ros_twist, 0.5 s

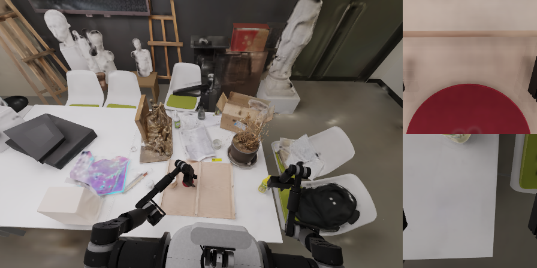R 483 -434 217, 2 -1 -100, 1 -100 1, 80. L 574 132 28, 0 -38 -93, -100 0 0, 80. Camera -55 58 1410, 63 3 -78, 8 -100 3

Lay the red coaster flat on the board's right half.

right_twist: {linear: {x: 0.000, y: 0.000, z: 0.000}, angular: {x: 0.00, y: 0.00, z: 0.00}}
right_gripper: {position: 0.080}
left_twist: {linear: {x: 0.000, y: 0.015, z: -0.009}, angular: {x: 0.00, y: 0.00, z: 0.00}}
left_gripper: {position: 0.080}
